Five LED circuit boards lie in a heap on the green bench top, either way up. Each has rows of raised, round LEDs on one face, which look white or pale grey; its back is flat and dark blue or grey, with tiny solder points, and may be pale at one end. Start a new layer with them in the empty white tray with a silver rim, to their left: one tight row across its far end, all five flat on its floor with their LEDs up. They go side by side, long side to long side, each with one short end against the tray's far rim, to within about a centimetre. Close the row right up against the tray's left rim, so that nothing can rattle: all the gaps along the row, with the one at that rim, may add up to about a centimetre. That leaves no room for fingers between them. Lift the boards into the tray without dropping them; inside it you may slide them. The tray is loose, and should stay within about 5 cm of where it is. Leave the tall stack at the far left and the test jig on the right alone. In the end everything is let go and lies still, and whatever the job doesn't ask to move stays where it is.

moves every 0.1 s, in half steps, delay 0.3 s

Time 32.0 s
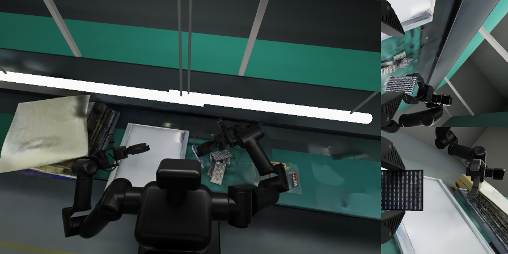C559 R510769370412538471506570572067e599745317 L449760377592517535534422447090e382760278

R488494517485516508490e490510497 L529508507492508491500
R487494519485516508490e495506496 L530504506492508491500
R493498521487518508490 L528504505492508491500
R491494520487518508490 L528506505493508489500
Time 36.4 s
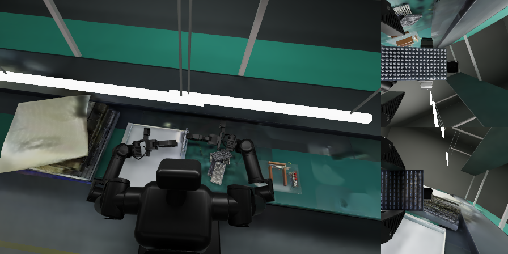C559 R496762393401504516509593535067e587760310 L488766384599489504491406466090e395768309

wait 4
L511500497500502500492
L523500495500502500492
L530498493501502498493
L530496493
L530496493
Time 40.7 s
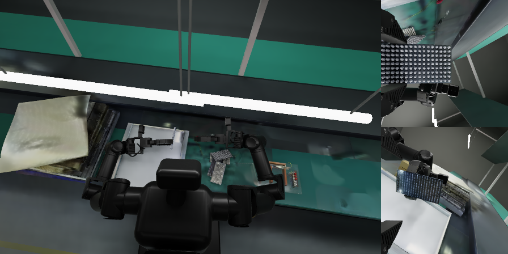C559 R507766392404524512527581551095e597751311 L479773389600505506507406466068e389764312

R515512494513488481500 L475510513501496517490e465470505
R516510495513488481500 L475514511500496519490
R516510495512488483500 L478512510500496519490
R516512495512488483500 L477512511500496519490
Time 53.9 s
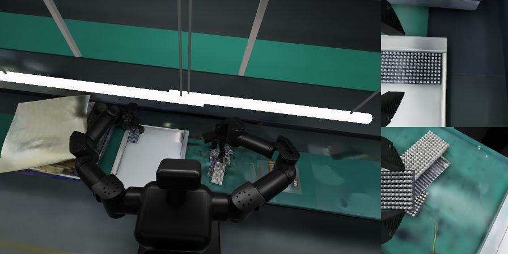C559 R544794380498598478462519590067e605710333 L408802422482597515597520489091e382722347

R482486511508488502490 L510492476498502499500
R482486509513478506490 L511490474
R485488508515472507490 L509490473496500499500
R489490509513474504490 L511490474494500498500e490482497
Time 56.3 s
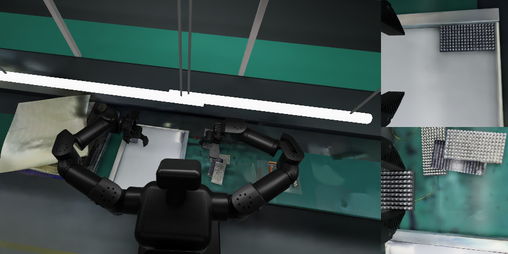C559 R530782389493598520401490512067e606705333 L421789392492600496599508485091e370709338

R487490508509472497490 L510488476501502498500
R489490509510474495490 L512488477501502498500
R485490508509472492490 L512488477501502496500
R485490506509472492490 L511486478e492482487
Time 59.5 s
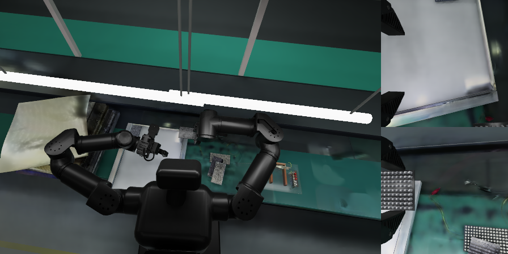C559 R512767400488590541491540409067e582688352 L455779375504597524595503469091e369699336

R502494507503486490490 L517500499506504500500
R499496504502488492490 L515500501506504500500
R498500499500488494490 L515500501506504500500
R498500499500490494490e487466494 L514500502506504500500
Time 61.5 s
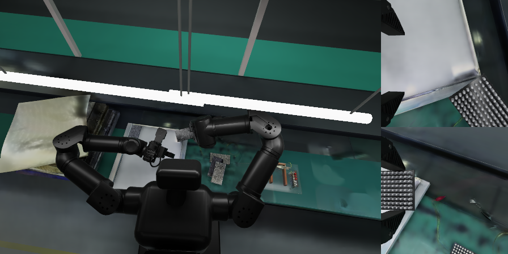C559 R507765402488591539527541413067e576669349 L465779376507593537593508464091e374698342

R499502502 L504500501504502501500
L504498501
hold
hold
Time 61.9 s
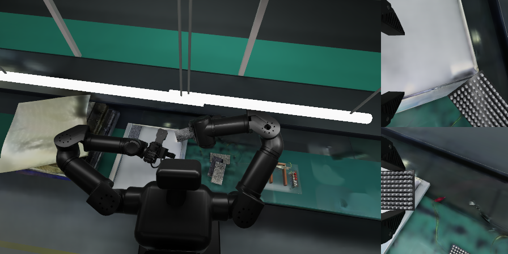C559 R507764402488591539530541414067e575668348 L466779376507592539593508464091e375697343

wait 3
R497500503497488495490 L512500502506504500500
R490500505499476489490 L524500504513506500500
R490500511500472487490 L530504499513508500500
R489504507500472487490 L530504499513508500500
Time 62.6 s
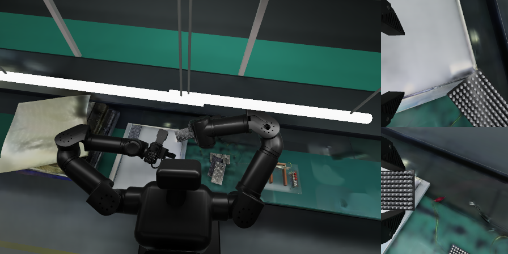C559 R507765402488592538532540414067e574667348 L467779376507591540592509463091e376697344

R495508509499474489490 L528504499515508501500
R496514505497474489490 L528504497515508501500
R501516504497474489490 L528506497513508500500
R501518503497472489490 L530506499515506501500
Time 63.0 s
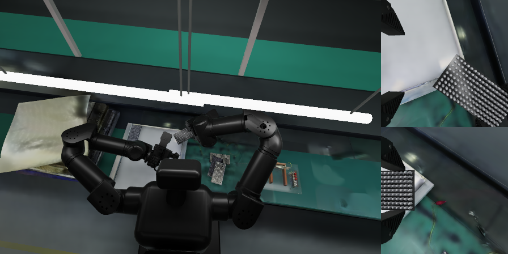C559 R504765403488593535551536422067e572664348 L472778378510586550591513460091e380698348

R504518501497472489490 L528504499513506500500
R504518501497474489490 L529506495511506499500
R504510501498486493490 L517504499506502500500e524492516
R504512501497486495490 L516506497502502501500e526488517
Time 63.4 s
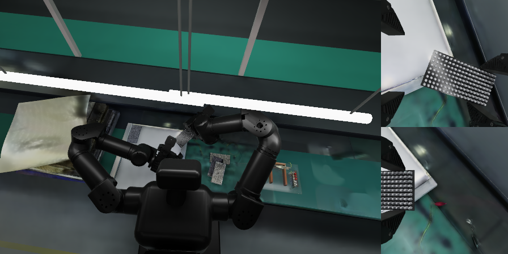C559 R503768403489594531569530434067e570663347 L478778379512580559588518457091e385701352

R502514501497482495490 L518502504504502501500
R506518500497482495490 L522502505506502502500
R505518497497484495490 L520502504
R505518497497490497490 L518502502503502499500
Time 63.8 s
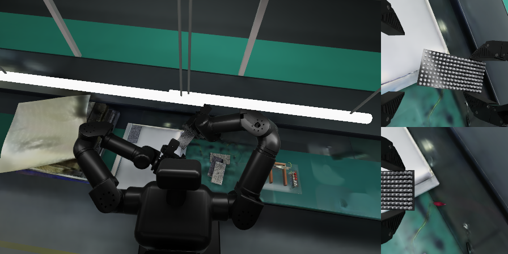C559 R503771403490595528579525443067e569662348 L483778378514577563587520456091e390701356

R505516497 L516502503
R505514497 L514502502e527480513
R503514497498498499490 L514500502e529472514
R501514496 L511500504
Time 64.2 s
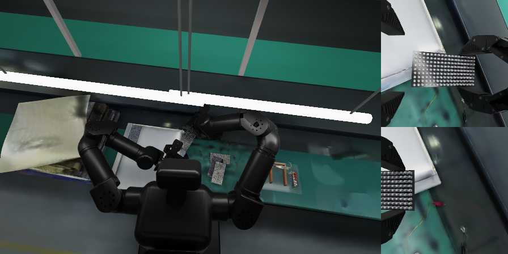C559 R504774403490596526584522451067e569663348 L486778379515575564587522455091e395701359

R503512499 L510502503
R501510498501498498490 L510502503
R503510499 L510500503e521482507
R501510498 L510502503e523476507
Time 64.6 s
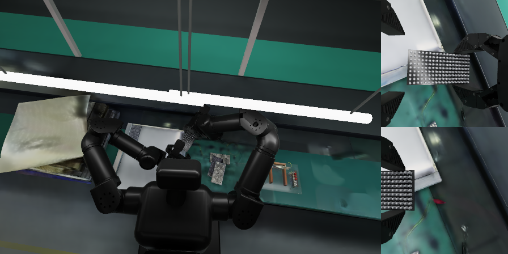C559 R505776403490596525585521451067e569664349 L489778379515575565587522455091e400698361

R501510498 L507500504
R501508498 L506502502
R501508498500498500490 L506502502
R501508498 L506502502e520480504
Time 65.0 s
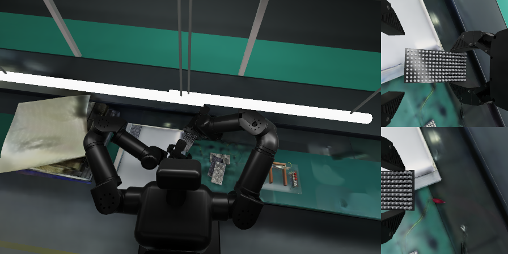C559 R505777403491596525585521452067e569665349 L491778379515575565587521455091e403696362

R501508496 L506500502e522474505
R499508496 L503500503
R499508496 L504502501
R501508496e494494500 L504502499
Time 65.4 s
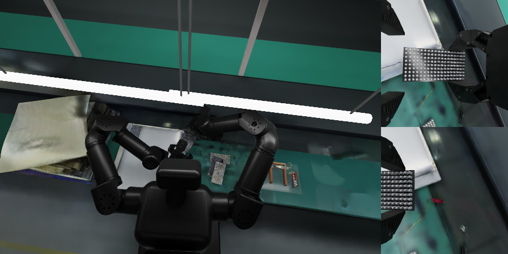C559 R505778403491596526585521452067e569665349 L492779380515575564587521455091e405694363

R501506498e492494499 L506502502e520478502
R501504498498498499490 L506500502e525474502
R500504500 L503500503
R502504501 L504502501
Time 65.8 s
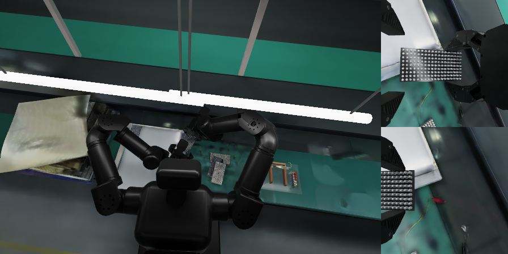C559 R506779402491596525586521453067e568665350 L493779380515575564587521455091e408692363

R503506499 L506502500
R501506498 L504500501e519482500
R499504497 Le515482501
hold
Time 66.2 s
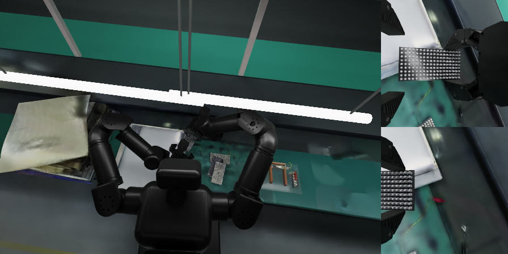C559 R506780403490596525586521453067e568665350 L494779380515575565587522455091e411689363

hold
hold
hold
hold
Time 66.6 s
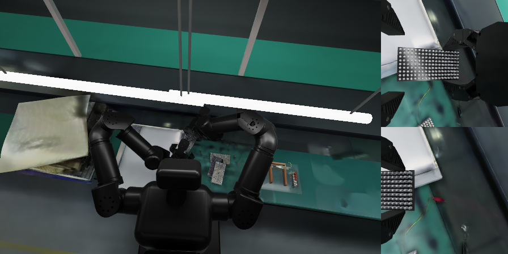C559 R506780402491596525586520453067e568665350 L494778380515575565587522455091e413687363

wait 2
L502510507500500500492
L503518516500500500492
L505522523500502500493
L505522523
L503522522
L504524520
L503516516
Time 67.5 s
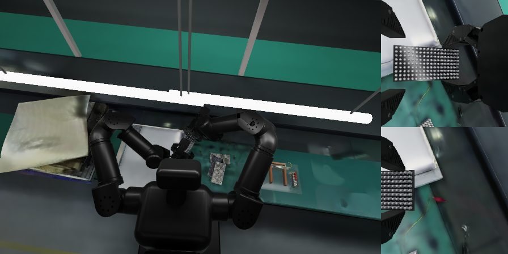C559 R506780402490596524586520453067e568665350 L495782383515575564587521455083e413688364

L502506507502500501473
L501500503502500501473
L499500502500500500478
L499500502500500500490
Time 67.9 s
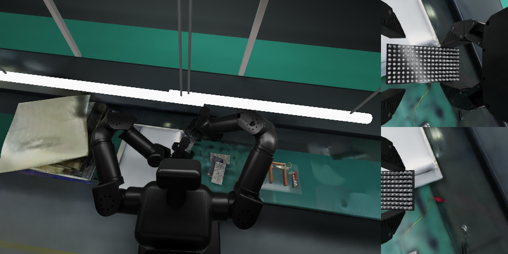C559 R506780402490596524586520453067e568665350 L496785386515575564586521454081e414690364

L499500502500500500490
L499500502500500500490
R500500500500498500528
R500500500500498500528
R502500501500500500523
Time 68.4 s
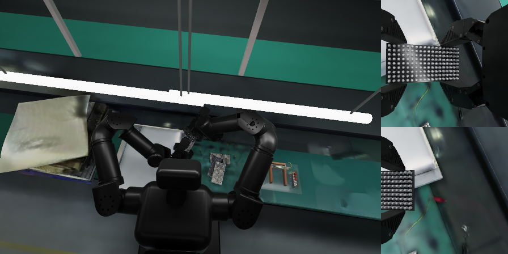C559 R506780402490596525586520453067e568665350 L496785386516575564586521454067e414690364

R502500501500500500510
hold
hold
hold
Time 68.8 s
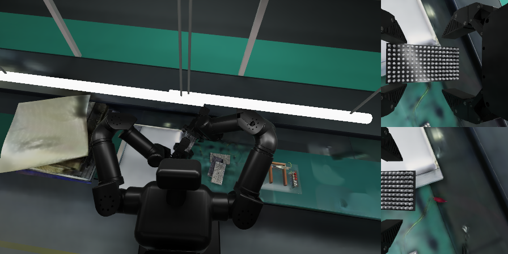C559 R506780402490596524586520454093e568665350 L496785386516575564586521454067e414690364

hold
R505490497 L492508498
R509480492 L483514494
R510474489 L478520491
R508476488 L480520489
R513486485501510503500 L478516495
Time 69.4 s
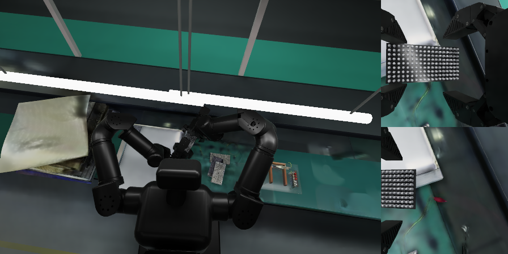C559 R506779402490596525586521454094e569664349 L495786386516575565586522454067e414690364

R519496481501516504500 L475512500
R520500477501516504500 L474510502
R519504481502524507500 L476510503498498499490
R519508481501530509500 L475510505
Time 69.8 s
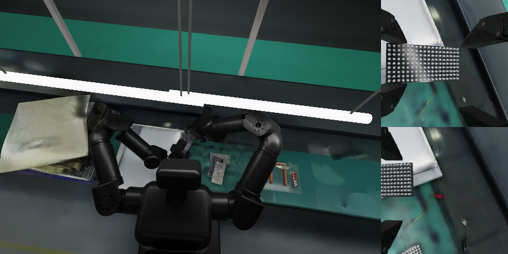C559 R509776399490596525584522450094e572662346 L491789386515575564586521454067e411692364

R518512478501532511500 L475508506496498499490
R518514478498534512500 L473506506494496498490
R518516478498534512500 L474506508494494498490
R516514482501534511500e516520503 L475506506496496499490
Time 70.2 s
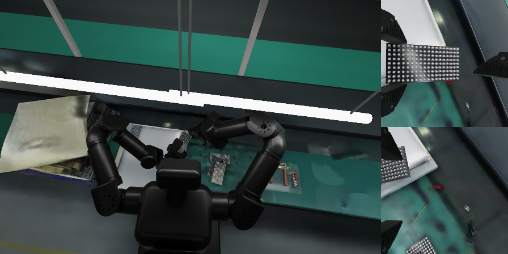C559 R513777396490595529572527436094e576663345 L486791387515576564587520455067e406692362

R515516480499534510500e515522505 L474506508496496499490
R515514480498532512500 L473506510496494499490
R515516480498532512500 L473504510494494498490
R515516480498534512500 L473506510494496498490
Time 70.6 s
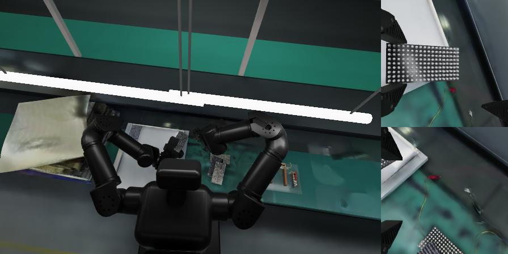C559 R518779393490594531551532420094e580667346 L480792389514578561589518457067e401691360

R511516478498534514500 L473504512497496497490
R512516477498534514500 L473506510496494499490
R514514477496534511500 L473506510496494499490
R513514479496536511500 L475504511496494499490e470506484
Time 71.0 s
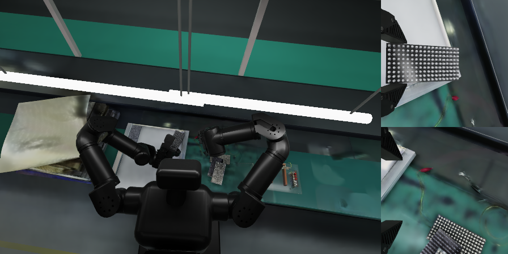C559 R522782390491594534527535410094e584674346 L475794390513580559590515460067e396690358

R513514481498536514500 L473504512496494499490e468508481
R513514479498536514500 L475504511495496496490
R516514478496536511500 L475506511494496498490
R516512478496534511500 L473506512496494499490
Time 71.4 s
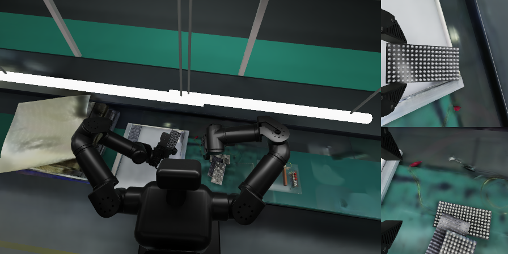C559 R525785385491593535500535406094e589682346 L470795393512581557592513463067e391691355

R513512479496534513500 L475504511496494499490
R516514478496536513500 L473506510496494499490
R516516476494536511500 L475504513496494499490
R517514474494536511500 L473506512496494499490
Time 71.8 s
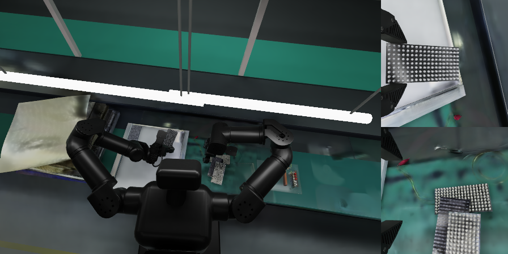C559 R528787381492593535474532409094e594687344 L465796394511583554593510466067e386691352

R516514476496536511500 L473504512496496499490e477506482
R515514473494536511500 L472504510494494498490e477506482
R514514469492536510500 L475502513496494499490
R514512471494536511500 L477502513496496499490
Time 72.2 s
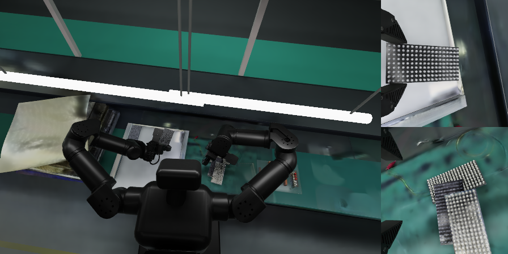C559 R531789377493593535449527419094e599690340 L460797397510585552595508469067e383690349

R512514470494534511500 L475506511496494499490
R513514468494534511500e530534466 L473506512496494499490
R513514468495536509500e528536465 L473506510496494499490
R508512469494536511500 L472504514496494499490
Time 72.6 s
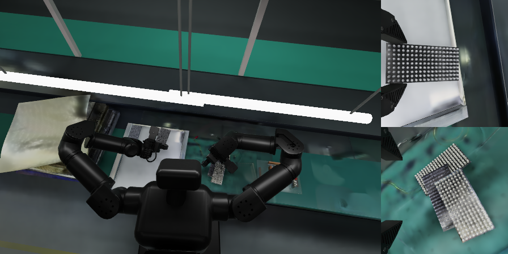C559 R533791373495594534427520434094e605694334 L455798399509586549596506472067e379691346

R506510468494534511500 L475504511496494499490
R510510470493536508500 L473504512496494499490e484510484
R511512468493536508500 L473506510496494499490e484510484
R510512470493536508500 L475506513496494499490
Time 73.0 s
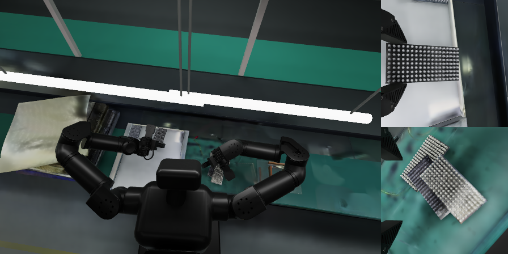C559 R536793367497594533412513455094e611699327 L450799401508588547597504476067e377691344

R511512468493536508500 L475506511494496498490
R511512468493536508500 L473504512496494499490
R511512466493534508500 L473504512496494499490
R511512468494534506500 L475506511496494499490
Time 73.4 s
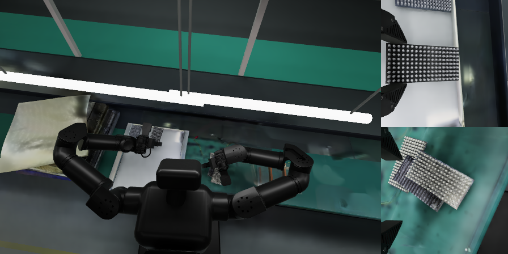C559 R538795363500595530402506479094e614703320 L444800403508589544598502479067e375692341

R508512469494534506500 L473504512498494499490
R506512468494532506500e509520473 L476504509498496499490
R506508475495522503500e507518479 L483504507
R504506480497512501500 L485502508497498501490
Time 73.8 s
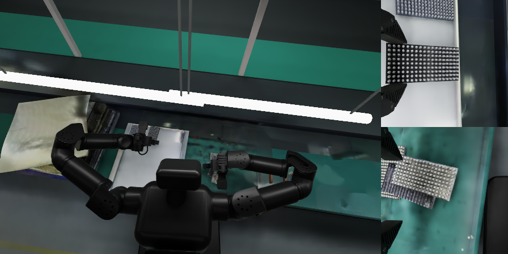C559 R540797358502596527400501504094e617705314 L439801405507590542599500483067e373692340

R504506482499508502500 L485504506
R506506481497506501500 L485502508e490512491
R504506480497506501500 L485504506e489514490
R503506484497506501500 L487502506
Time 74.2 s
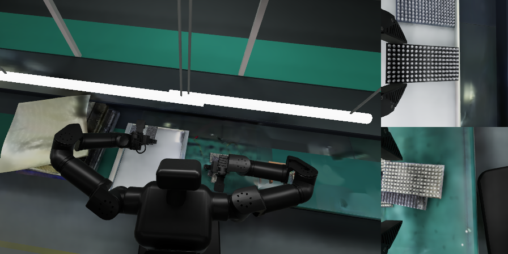C559 R542798354504597524402499519094e618708310 L436802406506591541599500485067e372692339

R504506482497506501500 L490502505
R505506485 L490502505
R504506487500504500500 L490502505
R502504488499504502500 L490502505
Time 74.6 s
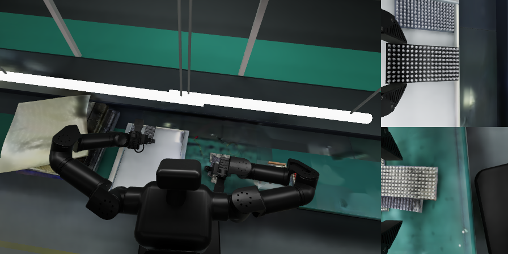C559 R543799351504597523403498523094e619708307 L433803407506591541599500485067e371693337

R502504486497504501500 L492502504
R501504490 L492500504500498500490
R501504490498502499500 L495500503
R501502490 L495502503
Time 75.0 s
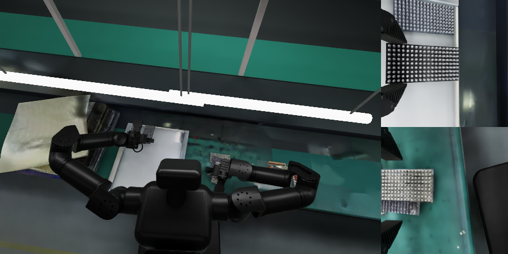C559 R544800349504597523404498526094e620708305 L431803408506591541599500485067e370693337

R501502492 L495502503
R501502492 L493502502
R501502492 L493502502
R501502492 L495500503
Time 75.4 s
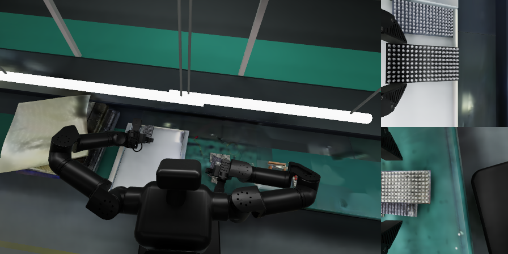C559 R544800348505597523404498527094e620709305 L430803409506591541599500486067e370694337

R502502494 L495500503
R500504494 L495500503
R501504492 L495502503
R501502492 L495502503
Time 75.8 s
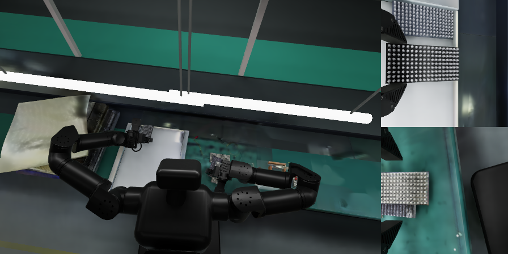C559 R545801347505597522404499528094e620709304 L429803409506591541599500486067e370694336

R501502492 L496502501
R499502491 L496502501
R499502491
R497502495
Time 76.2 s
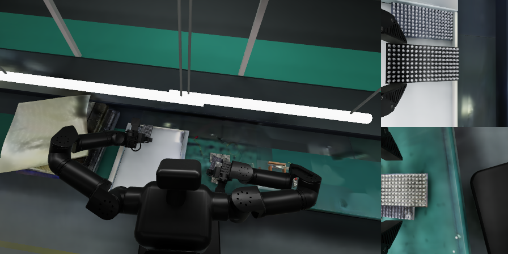C559 R546801346505597523404499528094e620709303 L428804409506591541599500486067e370694336

hold
hold
hold
R497512495499500502486 L497510501
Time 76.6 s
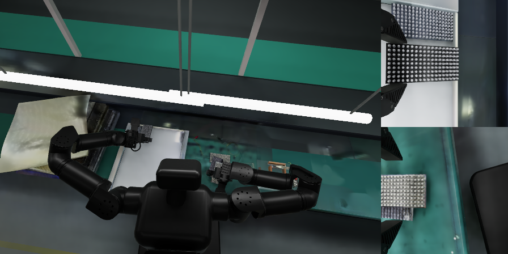C559 R546801345505597522404499528094e621709302 L428804410506591541599500486067e370694336

R497522491499500502486 L497522501
R499526489498500499488 L498528499
R500528494498498499495 L501528498
R501530498 L502528501
R503528499 L502526501
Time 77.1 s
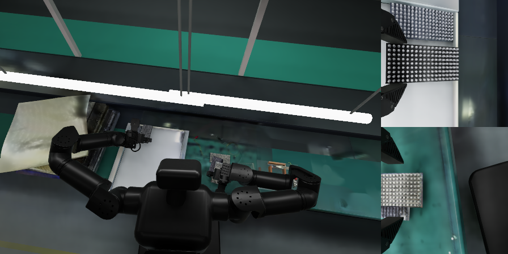C559 R545804344504597522404498528084e620709302 L427806410506591541599500486067e370695337

R501522498 L501520503
R502518501 L503514505
R501512503 L503510505
R501510503 L503508503
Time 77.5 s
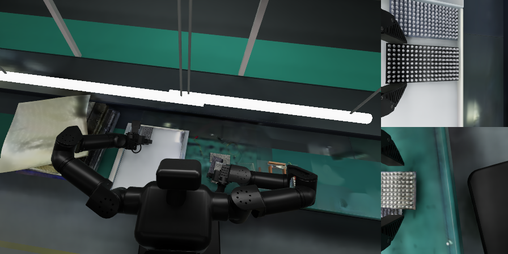C559 R545809344504597522404498527081e620711304 L427811410505591541599500486067e372696339

R500506500500500500476 L503504503500502500514
R502502501500500500476 L503500503500502500508
R502500501500500500480 L504500501500500500506e497508497
R502500501500500500490 Le497508497
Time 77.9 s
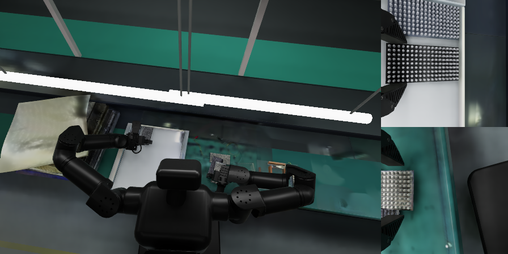C559 R545811344504597522404498527079e619712305 L427813410505591540599500486068e372697340

R502500501500500500490
R502500501500500500490
hold
L500498513494500506500
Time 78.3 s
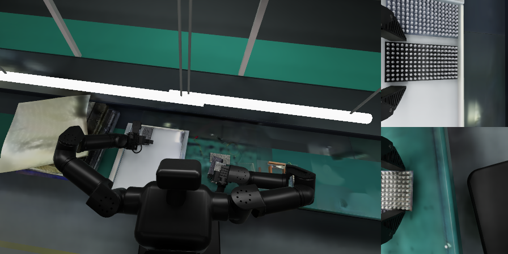C559 R545811344504597522404498526068e619712305 L428813411506591541599500486075e372698340

L501498523487498513500
R500496500 L506494533484498516500
R500490500 L505496531482496517500
R499486502 L502496532481496519500
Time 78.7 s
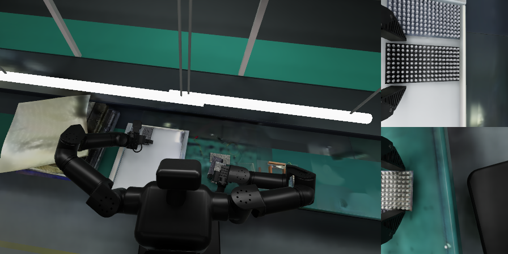C559 R545811344504598522404498526068e619712305 L427814411503593537599502487075e375697343

R497484503 L502496532481496519500
R497486503 L501496534484496518500
R497486501 L502496532484498516500
R497482501 L489498522491498510500
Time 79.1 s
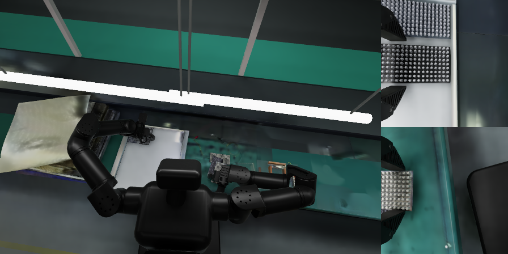C559 R545810344504598521404498527068e620711304 L428813417490597523598513488075e388693353

R497480501 L479500514e497512501
R497486503 L480504502e483512494
R499488504 L481504500
R499486502 L481502500
